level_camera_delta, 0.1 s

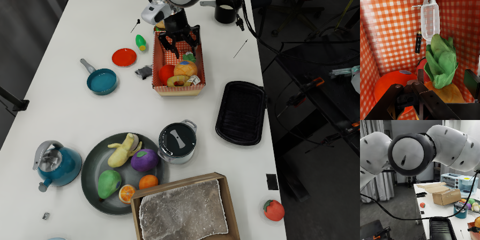R 21 570 554, 28 95 -15, 95 -30 -9, 59. Camera 677, 0 89 45, 100 0 0

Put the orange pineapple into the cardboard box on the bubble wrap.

R501521495498502503501
